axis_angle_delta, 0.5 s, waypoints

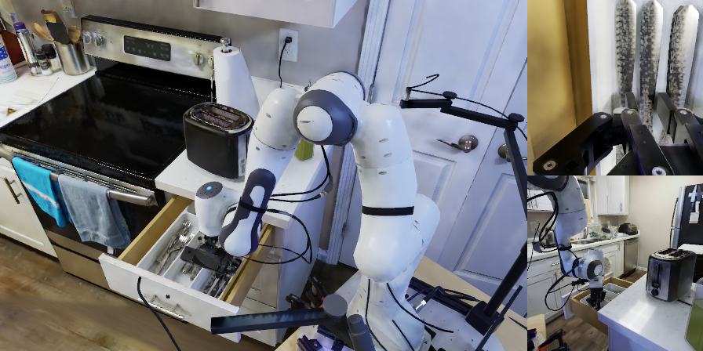R 403 194 -148, -6 -2 -100, 92 38 -6, 25. Camera -222 630 863, 56 -54 -63, -69 -73 1

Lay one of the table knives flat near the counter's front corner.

position: 0.0 0.0 -0.3; rotation: -0.19 -0.98 0.01 0.3; gripper: 2.5
